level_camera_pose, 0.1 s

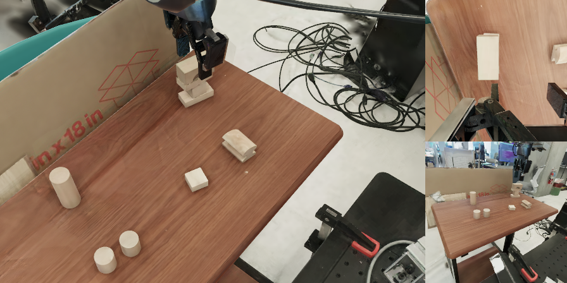R -30 612 633, 0 100 1, 56 1 -83, 60. Camera 749, 0 79 61, 100 0 0
R493653408500600501556501417060

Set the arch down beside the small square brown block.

R493659420500600500556500417060
